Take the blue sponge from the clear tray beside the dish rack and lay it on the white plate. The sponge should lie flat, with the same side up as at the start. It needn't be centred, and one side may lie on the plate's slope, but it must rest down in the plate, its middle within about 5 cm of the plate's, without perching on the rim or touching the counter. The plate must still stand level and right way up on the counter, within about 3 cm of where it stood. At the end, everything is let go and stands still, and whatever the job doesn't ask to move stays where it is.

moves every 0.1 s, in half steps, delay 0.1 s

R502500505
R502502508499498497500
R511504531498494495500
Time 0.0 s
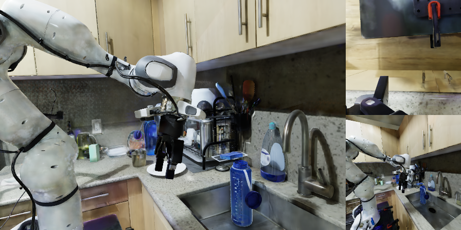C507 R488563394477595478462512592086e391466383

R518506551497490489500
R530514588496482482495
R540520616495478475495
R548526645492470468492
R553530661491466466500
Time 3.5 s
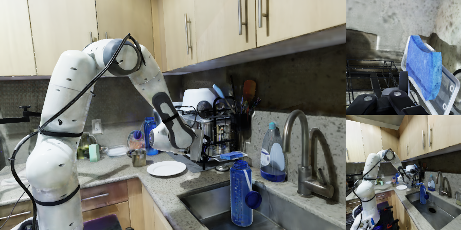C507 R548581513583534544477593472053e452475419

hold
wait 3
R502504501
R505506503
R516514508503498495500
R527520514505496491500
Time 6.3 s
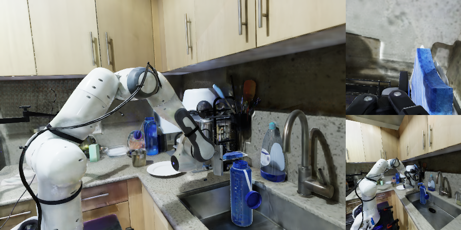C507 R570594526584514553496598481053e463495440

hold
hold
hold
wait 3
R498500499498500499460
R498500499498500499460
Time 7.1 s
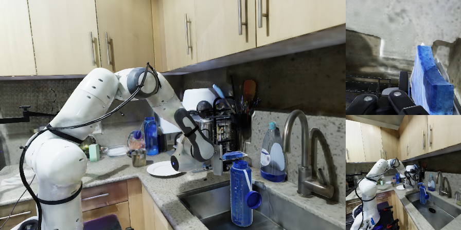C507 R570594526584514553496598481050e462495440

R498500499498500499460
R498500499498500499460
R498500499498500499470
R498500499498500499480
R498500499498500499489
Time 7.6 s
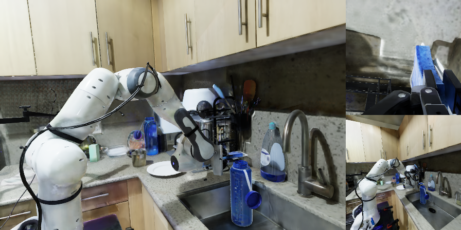C507 R570594526584514553496598481011e462495440

R500500500500500500490
R500500500500500500490
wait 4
R498496499504502502490
R499490497508502506490
R497488496510502507490
R496484495511502508490
R496484495511502508490
R496486495510502507490e490488497
R497486494508502506490e490490497
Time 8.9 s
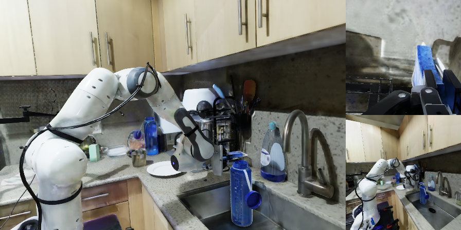C507 R570593527584514553494598484011e462495440

R497488494507502504490
R498488495505502503490
R498488495505502503490
R498488495
R497492494
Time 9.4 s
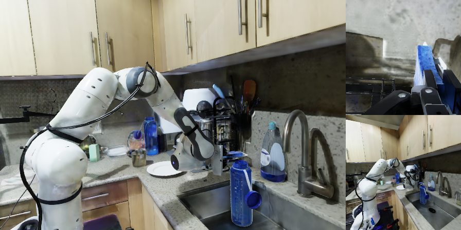C507 R570592527583514553493599485011e462494440

R497496494
R497500494
R497502494
R497502496
hold
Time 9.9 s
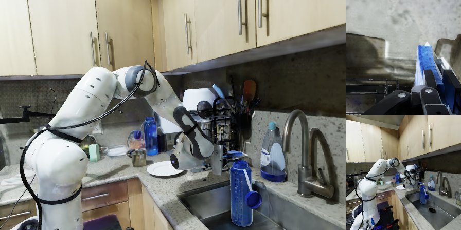C507 R570592526583514553492599486010e461493440

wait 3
R499498497
R496498495
R480496487
R466492480
R443488467
R426480456
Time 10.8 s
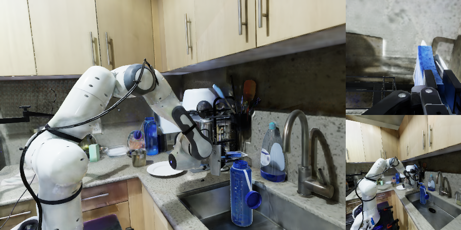C507 R566592524583516553491599486010e459491439

R405476445501502498490e442436474
R391472437e433430464
R377468433502504501490
R368466428
R365464426501504503490
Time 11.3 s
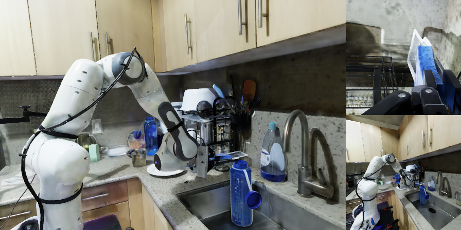C507 R547591515584518552488598485010e449481434

R364462423499504502490
R366462440499504502490
R368466459498504504490
R375474502494504506490
R382484535491504509490
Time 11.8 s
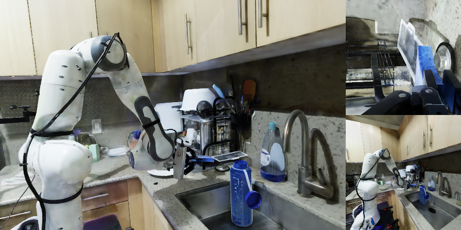C507 R523588505584524549481597486010e437471425

R389494568489502512490
R394506589487502516490
R399512601487502520490
R403516611486502522490
R406518618486502522490
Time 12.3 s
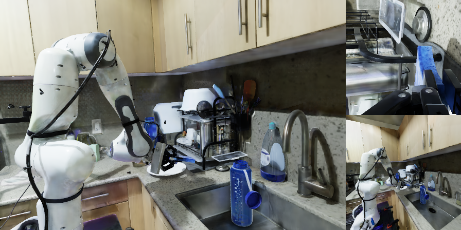C507 R500589516582536544469593483010e430469425

R409524621486502522490
R417532614487500520490
R425540607487500520490
R448548586490498515490
R467552566492498511490
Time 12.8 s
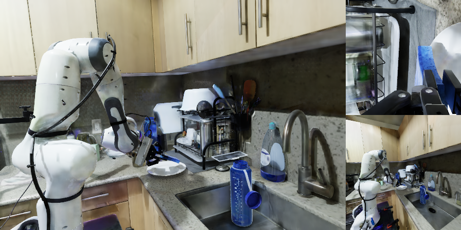C507 R483593531578548540457588479010e428471430

R485552549493498505490
R495552536494498503490
R499542531
R500532530
R501518532
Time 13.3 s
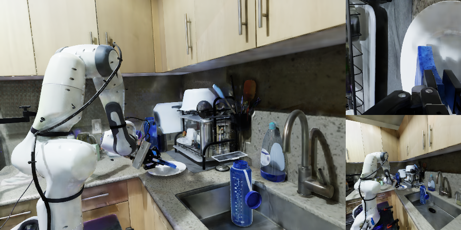C507 R481600533576552539454586476010e429474435

R501510532
R502506530
R502504530
R502504530
R502504530
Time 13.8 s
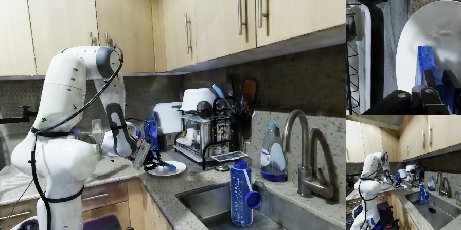C507 R481601534576552539454586476010e430475437

R502504526
R502506517
R504504509
R506500501
R505498498
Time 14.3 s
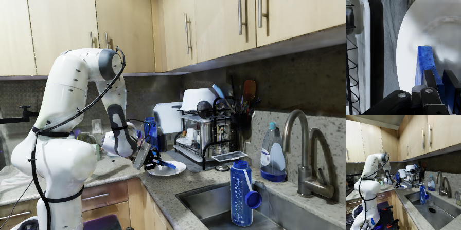C507 R480602537576552539454586477010e430476439

R505496496
R502496496
R500496496
R499496497
R497498496
R497498496
R497498496
R497498496
R498498495
R500498496
R500498496
R500498496
R500498496
R499498497
R499496497
hold
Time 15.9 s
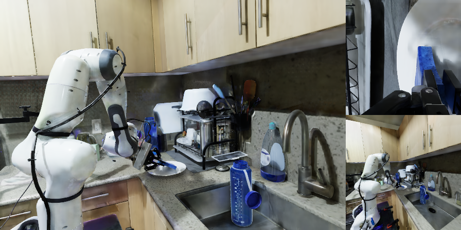C507 R481602537576551539455586476010e431477439

hold
hold
hold
hold
hold
R500502500500500500524
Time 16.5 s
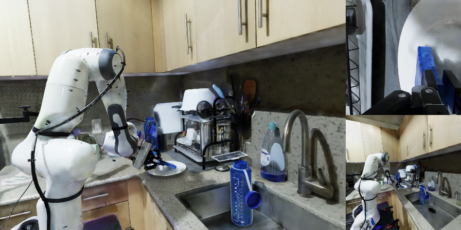C507 R481601537576551540455586476010e431476438

R500502500500500500524
R500502500500500500523
R500502500500500500514
hold
hold
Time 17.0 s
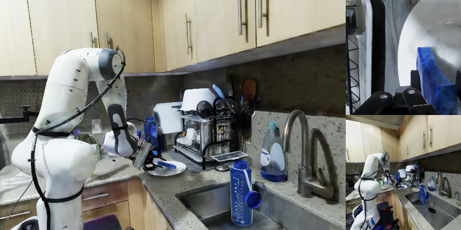C507 R481601537576551540455586476034e430476438

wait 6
R498500499
R496500495
R486498484
R478494473
R468476463
R463454455
R462426457503502499518
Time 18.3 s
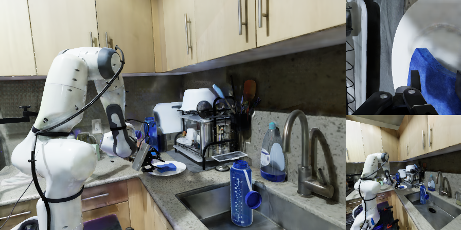C507 R478601533576552540455585474034e429474435

R464406456504504502518
R470396462502504501539
R474394468500502500530
R479414475497500501531
R482434479496498503521
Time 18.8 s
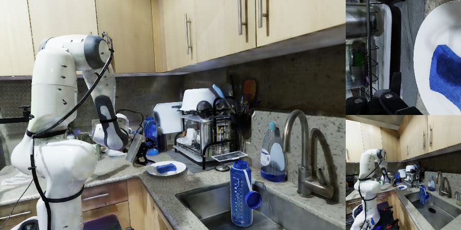C507 R474585529577549540456587478074e424468424

R483464484495498504512
R488484489494498506500
R488496493494498506500
R488502496494498506500
R489502499494498506500
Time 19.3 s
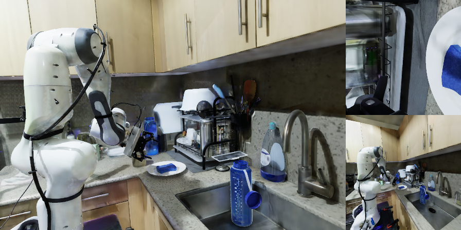C507 R473580527577549540456587478086e421465418

R491502500497500505500
R493498501
R497498501
hold
hold
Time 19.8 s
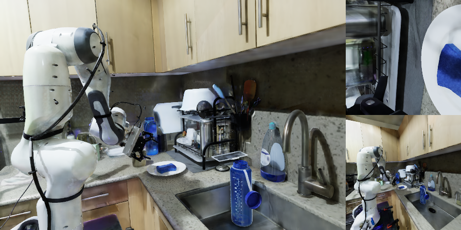C507 R472580527576551540455586476086e421465417

hold
hold
hold
hold
hold
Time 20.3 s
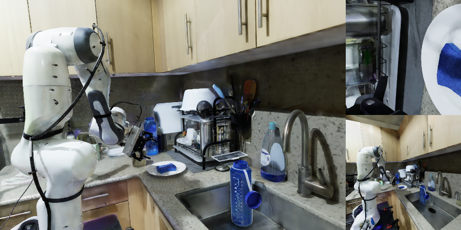C507 R472580527576551540455586476086e421465417

hold
hold
hold
hold
hold
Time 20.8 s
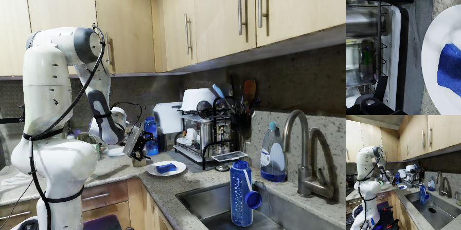C507 R472580527576551539454586476086e421465417

hold
hold
hold
hold
hold
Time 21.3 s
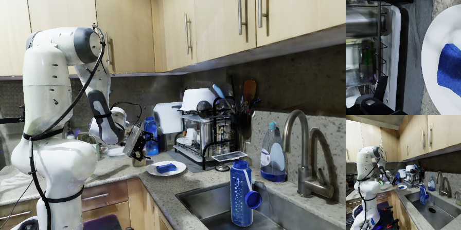C507 R472580527576551540454586476086e421465417

done
